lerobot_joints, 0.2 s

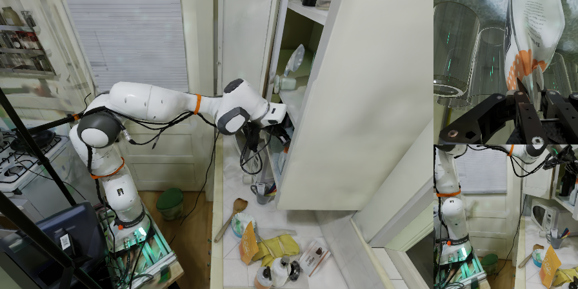R joints -5 -7 -25 -112 -9 152 7, 597 -361 516, 58 -40 -71, 54 84 -3, 15. Camera -10 -688 1025, 46 62 -63, 80 -60 0
{"j1.pos": -5.3, "j2.pos": -6.6, "j3.pos": -24.8, "j4.pos": -111.9, "j5.pos": -9.4, "j6.pos": 152.0, "j7.pos": 7.1, "grip.pos": 17}

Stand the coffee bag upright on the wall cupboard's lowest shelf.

{"j1.pos": -5.4, "j2.pos": -6.9, "j3.pos": -24.7, "j4.pos": -112.2, "j5.pos": -9.6, "j6.pos": 151.4, "j7.pos": 7.2, "grip.pos": 57}
